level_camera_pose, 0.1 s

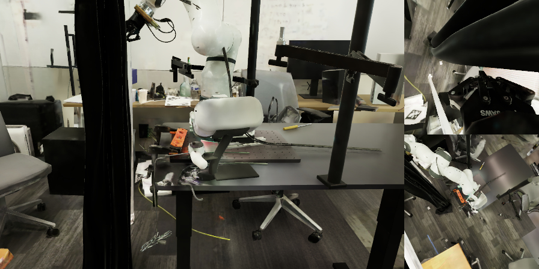R -396 75 1627, -58 73 -37, -70 -68 -24, 0. Camera 435, 0 32 95, 100 0 0
R401519657442573463430432476000

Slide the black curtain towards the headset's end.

R402518643443573463430433475000
